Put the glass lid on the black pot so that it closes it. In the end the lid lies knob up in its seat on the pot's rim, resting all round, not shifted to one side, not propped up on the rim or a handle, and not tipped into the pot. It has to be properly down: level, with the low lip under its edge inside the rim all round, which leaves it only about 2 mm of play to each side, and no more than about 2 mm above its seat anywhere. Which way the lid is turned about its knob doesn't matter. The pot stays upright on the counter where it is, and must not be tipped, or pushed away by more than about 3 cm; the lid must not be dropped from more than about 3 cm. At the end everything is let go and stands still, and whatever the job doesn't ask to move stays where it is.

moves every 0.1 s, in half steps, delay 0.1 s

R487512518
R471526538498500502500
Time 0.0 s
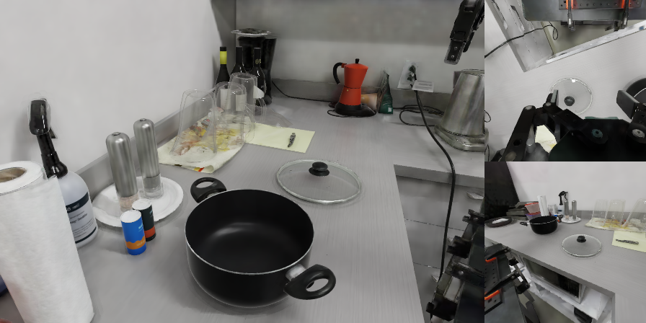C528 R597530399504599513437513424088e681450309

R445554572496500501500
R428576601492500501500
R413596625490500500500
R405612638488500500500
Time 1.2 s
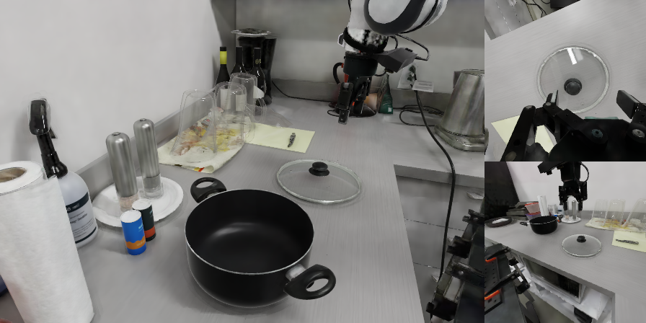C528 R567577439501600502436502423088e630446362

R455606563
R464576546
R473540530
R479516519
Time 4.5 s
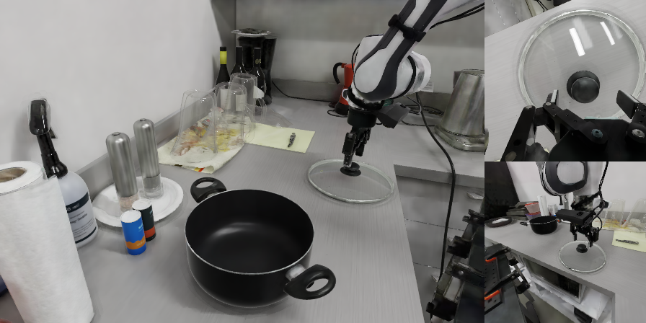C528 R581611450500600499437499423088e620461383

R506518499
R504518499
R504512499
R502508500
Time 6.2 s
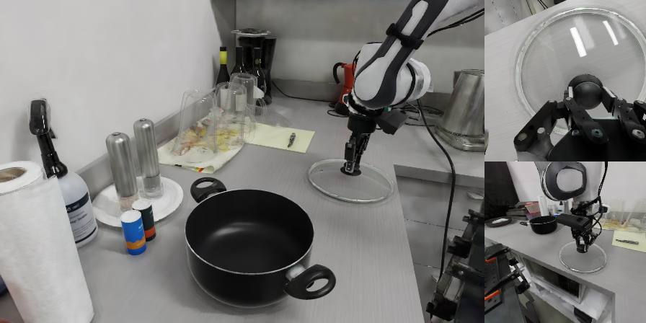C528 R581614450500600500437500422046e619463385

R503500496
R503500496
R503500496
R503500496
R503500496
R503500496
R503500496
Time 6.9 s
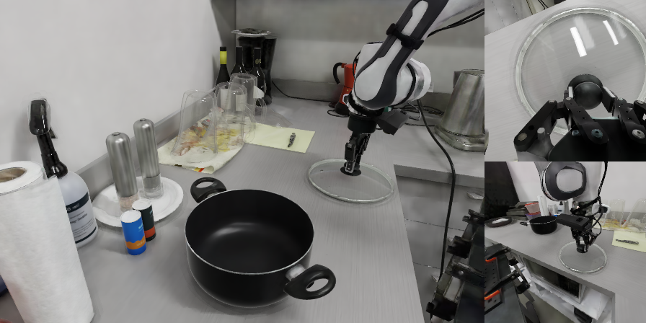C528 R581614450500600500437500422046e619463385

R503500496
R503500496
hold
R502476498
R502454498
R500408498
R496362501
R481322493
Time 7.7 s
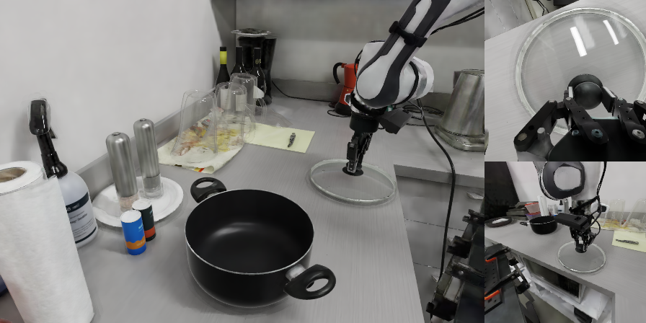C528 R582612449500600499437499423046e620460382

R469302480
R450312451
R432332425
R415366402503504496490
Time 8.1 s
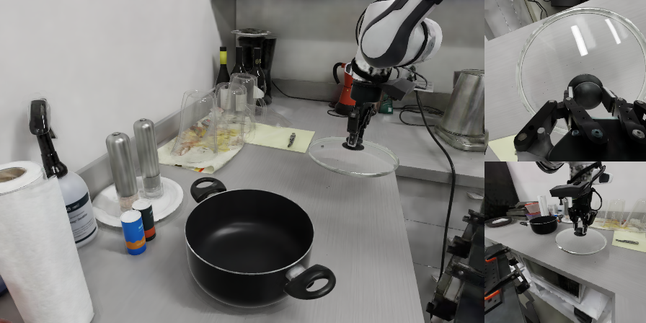C528 R576590445498600498438498422046e627451371

R405392392503504496490
R400416387505504495490
R397432389505504495490
R395446391505506497490
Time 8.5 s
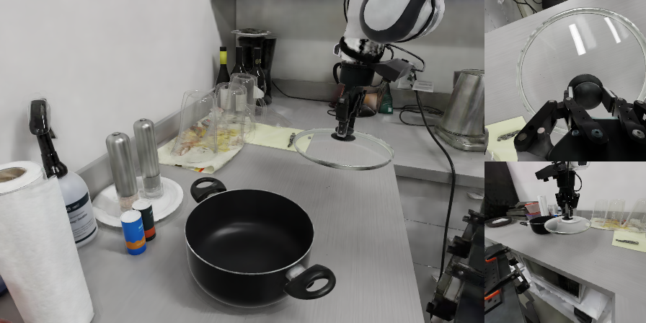C528 R562578428499600497438497421046e630445360

R392452394505506497490
R390460396507506497490
R388464397507506497490
R383466401507504497490
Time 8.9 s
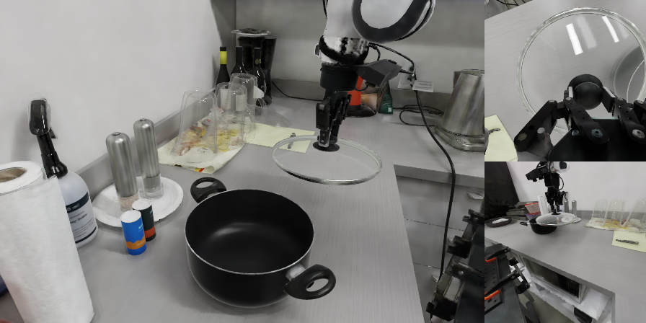C528 R546576408499600497438497421046e628444355

R377470404507504497490
R372478405505506497490
R368484406505506497490
R366494406505506497490
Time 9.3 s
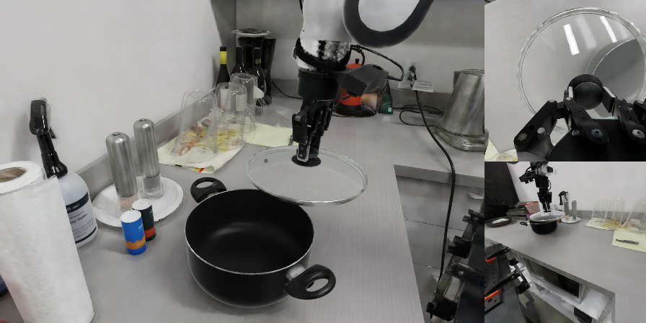C528 R531575389499600498439497421046e623445352

R364500405507506497490
R374506417507506497490
R384508429505506497490
R408504456505506497490
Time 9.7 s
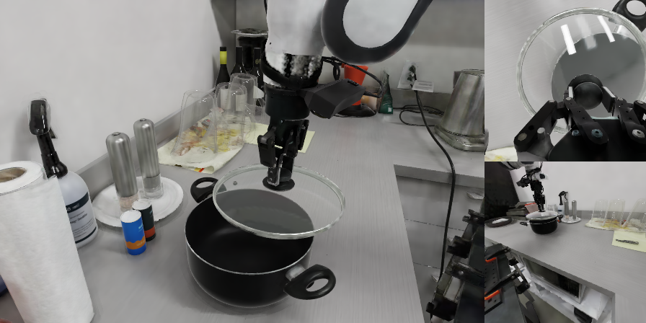C528 R515578372499600497439498421046e614449352

R425498477506506499490
R445490499506506499490
R460480509506506499490
R467474515506506499490
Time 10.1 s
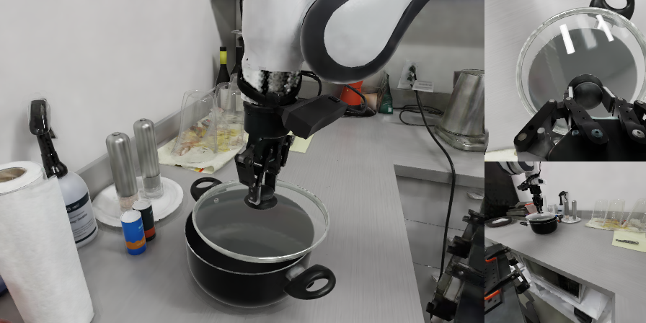C528 R508582365500600497438497421046e608453352

R473472516508506499490
R475472514508506499490
R477472514508504499490
R478476510506504499490
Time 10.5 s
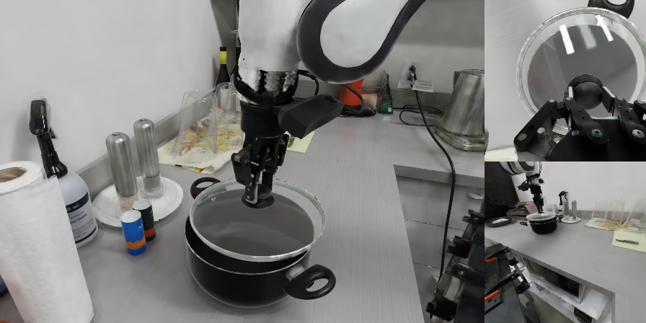C528 R507582366500600498438498422046e607454352

R483484505
R491492503
hold
R502506502
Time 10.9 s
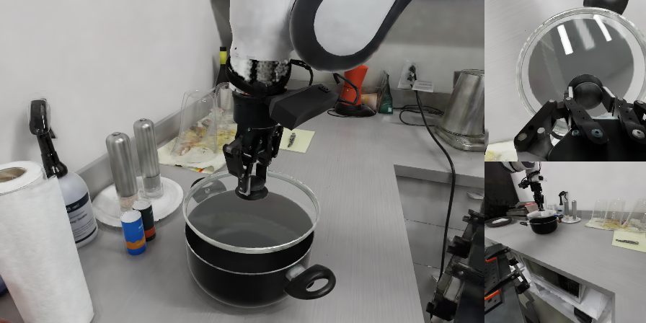C528 R504578366500600500436500423046e607454352

R504506503
hold
hold
hold
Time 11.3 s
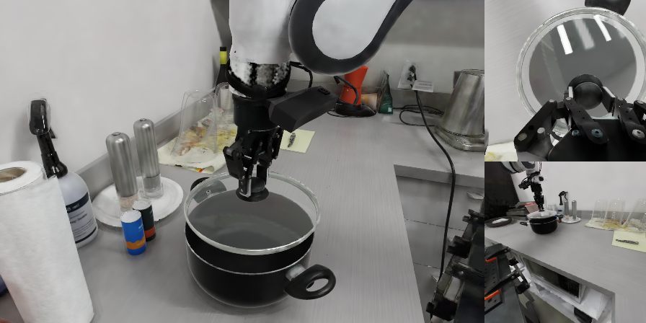C528 R505579367501600500436501423046e606454352

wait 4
R496508499
R492518497
R492528497
R492534497
R492534499
R492530501
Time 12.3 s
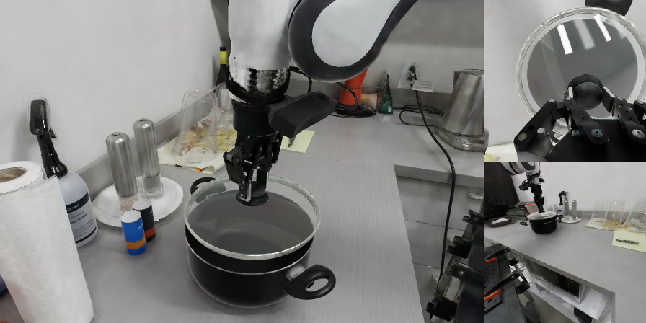C528 R505582366501600500437501422046e605455352

R492528501
R492524501
R492522501
R492520501
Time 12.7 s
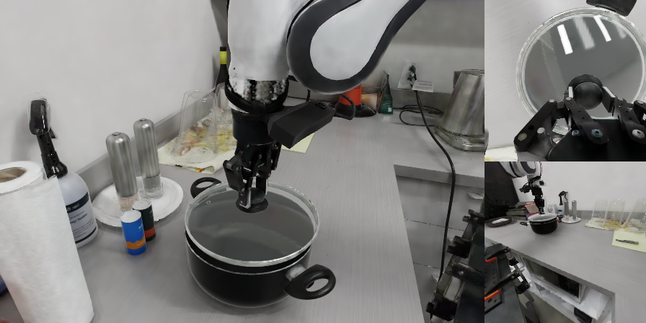C528 R504585366501600500437501422046e604456353

R492516501
R492514501
R492510501
R492508501
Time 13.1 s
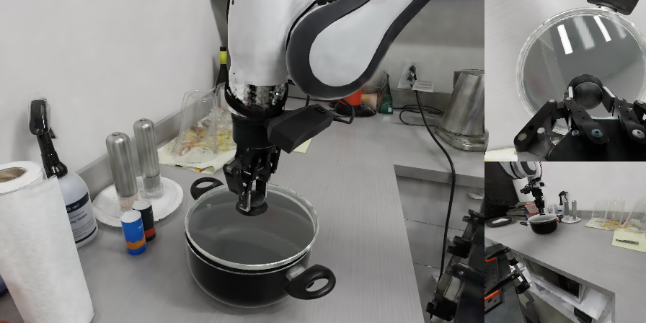C528 R504587366501600500437501422046e603457353

R492508501
R494508501
R494508501
R496506499
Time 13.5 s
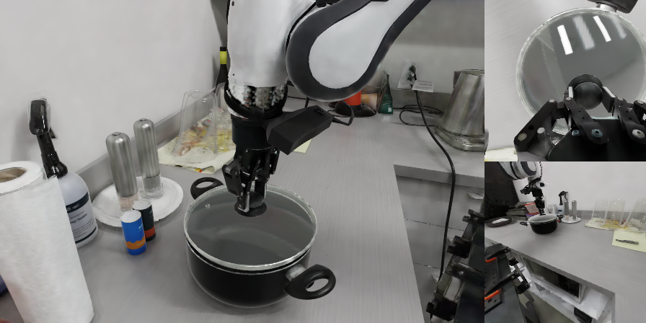C528 R504587366501600500437500423046e602457353

hold
hold
hold
hold
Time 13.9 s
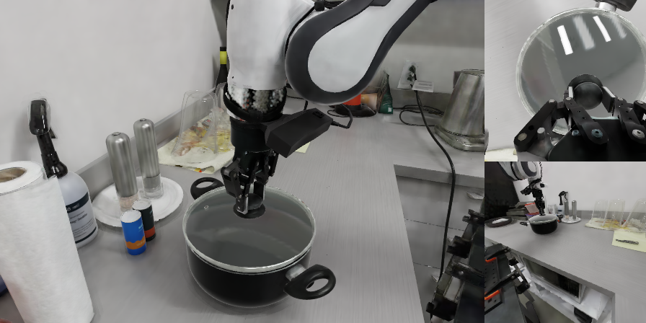C528 R503588366500600500436500423046e602458354

hold
R502502500
R502504500
R502508500
R502510500
R502512500
R502512500
R502512498
R500512498
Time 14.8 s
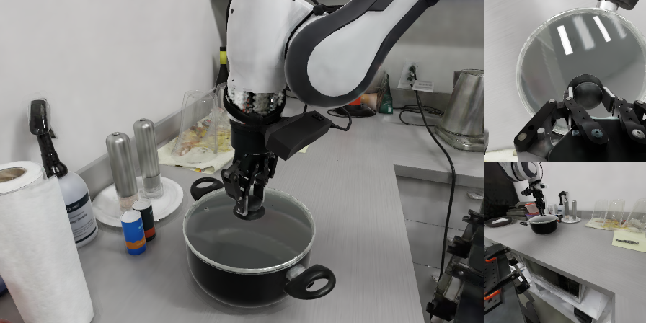C528 R503589367500600500436500423046e601458354

R500508498
R500506498
R502504498
R502504500
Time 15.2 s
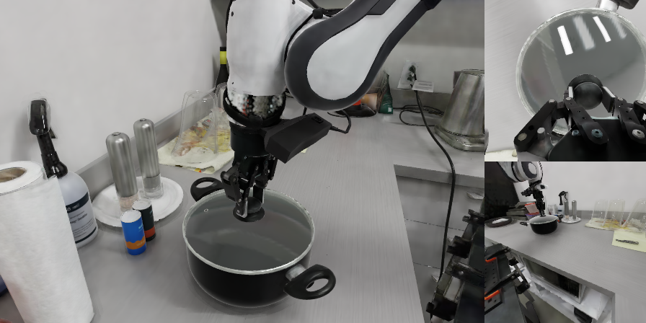C528 R503590366500600500436500423046e601459354

R502504500
R502504500
R502504500
R502504500
R504504501
R504504501
R504504501
R504504501
R504504501
R504504501500500500540
R504504499500500500540
R504504499500500500540
R502502498498500500534
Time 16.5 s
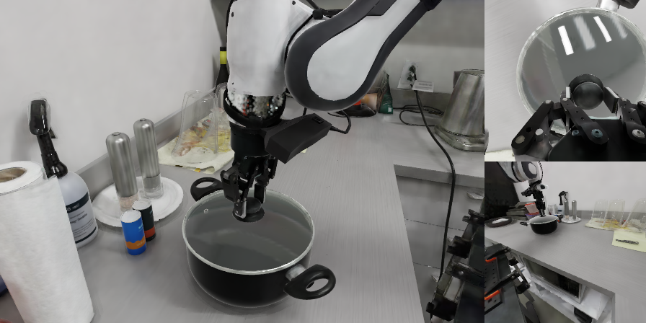C528 R503590367500600500436500423058e601459354

R501502496498500500525
R501500496498500500516
R501500496498500500507
hold
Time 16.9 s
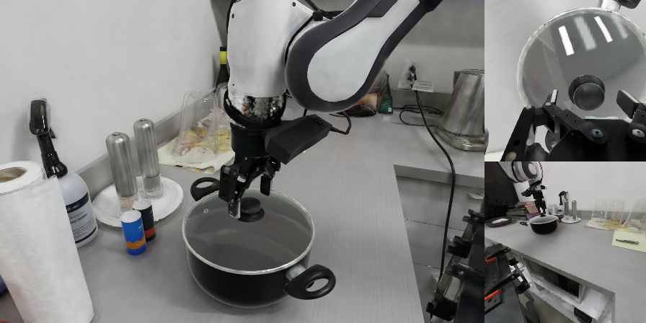C528 R503591367500600500436500423088e601459354

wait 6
R500466498
R500432498
R500400500
R506378503
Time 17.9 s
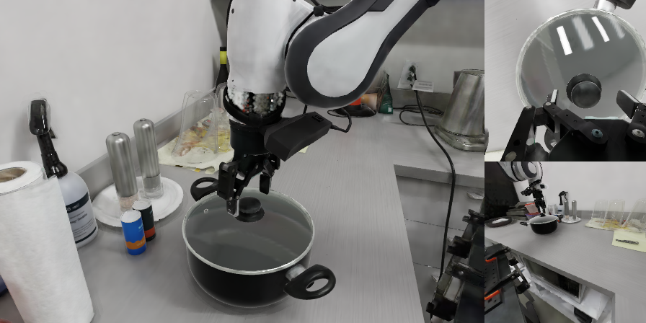C528 R503588366499600500436499423088e602457353

R508370503
R512370502
R512408502
R512444502
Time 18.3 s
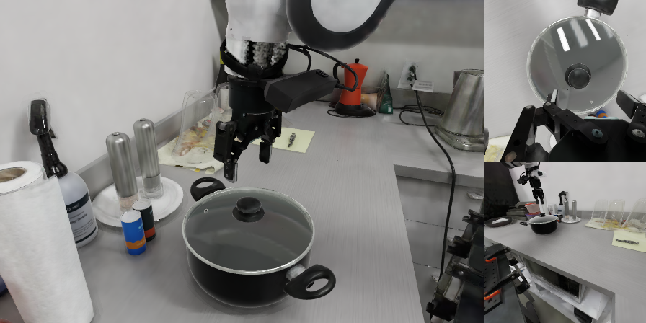C528 R502570366499600500435499424088e609452351

R512476502
R510492504
R510496504
R506494503
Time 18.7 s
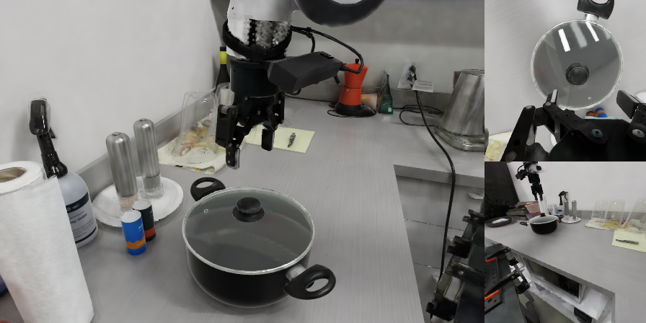C528 R503566366499600500436500423088e611451350

R502492502
R500492500
R498494500
R498496500
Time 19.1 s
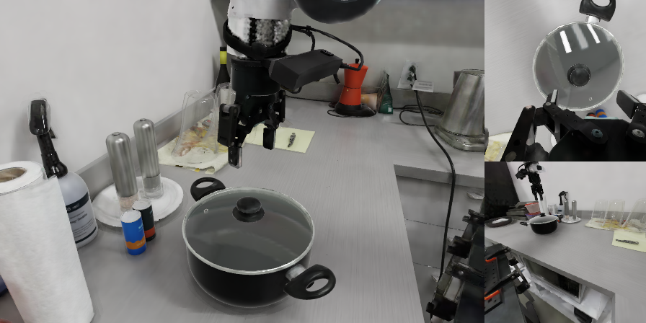C528 R504566366500600499436500423088e611451350

hold
hold
hold
hold
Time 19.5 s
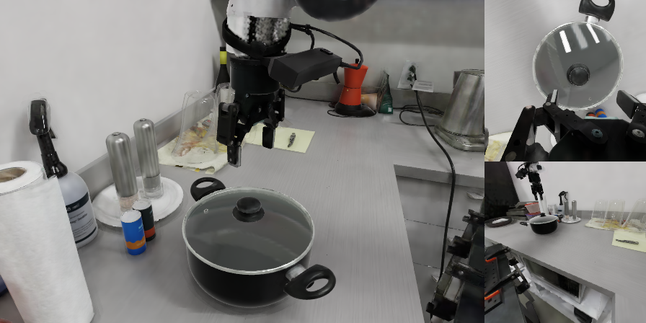C528 R503565366500600499437500423088e611451350

hold
hold
hold
hold
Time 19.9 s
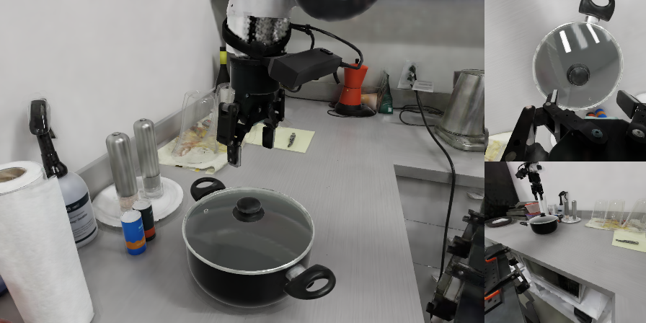C528 R503565366500600499437500423088e611451350

hold
hold
hold
hold
